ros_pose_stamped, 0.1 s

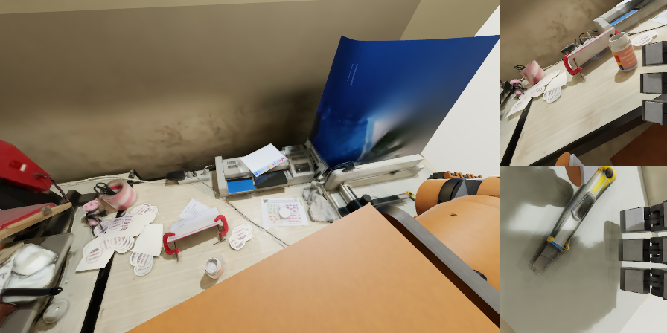R 104 -929 91, 3 7 -100, 8 99 7, 59, tips -136 -48 135, -159 -115 131, -137 -144 129, -113 -170 118. L 33 228 111, 86 47 -21, 49 -87 4, 93, tips -132 48 138, -186 153 123, -160 182 121, -132 205 110. Base. Head -25 48. Camera 83 -25 783, 59 -27 -76, -42 -91 0
right_pose: {position: {x: 0.1042, y: -0.9290, z: 0.0912}, orientation: {x: 0.039, y: 0.999, z: 0.035, w: 0.015}}
right_gripper: {position: 0.0586}
right_thumb: {thumb_x: -0.1356, thumb_y: -0.0481, thumb_z: 0.1345}
right_index: {index_x: -0.1591, index_y: -0.1151, index_z: 0.1314}
right_middle: {middle_x: -0.1369, middle_y: -0.1445, middle_z: 0.1294}
right_ring: {ring_x: -0.1126, ring_y: -0.1698, ring_z: 0.1178}
left_pose: {position: {x: 0.0328, y: 0.2277, z: 0.1109}, orientation: {x: -0.749, y: -0.208, z: -0.611, w: 0.146}}
left_gripper: {position: 0.0926}
left_thumb: {thumb_x: -0.1319, thumb_y: 0.0478, thumb_z: 0.1377}
left_index: {index_x: -0.1860, index_y: 0.1533, index_z: 0.1228}
left_middle: {middle_x: -0.1603, middle_y: 0.1815, middle_z: 0.1211}
left_ring: {ring_x: -0.1317, ring_y: 0.2050, ring_z: 0.1102}
base: {forward: 0.0000, left: 0.0000, turn_left: 0.000}
head: {pan: -0.437, tilt: 0.839}

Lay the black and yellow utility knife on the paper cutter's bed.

right_pose: {position: {x: 0.1071, y: -0.9294, z: 0.1379}, orientation: {x: 0.037, y: 0.999, z: 0.033, w: 0.017}}
right_gripper: {position: 0.0574}
right_index: {index_x: -0.1584, index_y: -0.1146, index_z: 0.1315}
right_middle: {middle_x: -0.1361, middle_y: -0.1437, middle_z: 0.1292}
right_ring: {ring_x: -0.1123, ring_y: -0.1695, ring_z: 0.1178}
left_pose: {position: {x: 0.0326, y: 0.2278, z: 0.1108}, orientation: {x: -0.750, y: -0.208, z: -0.611, w: 0.146}}
left_gripper: {position: 0.0921}
left_thumb: {thumb_x: -0.1318, thumb_y: 0.0486, thumb_z: 0.1372}
left_index: {index_x: -0.1857, index_y: 0.1532, index_z: 0.1232}
left_middle: {middle_x: -0.1606, middle_y: 0.1818, middle_z: 0.1208}
left_ring: {ring_x: -0.1313, ring_y: 0.2046, ring_z: 0.1104}
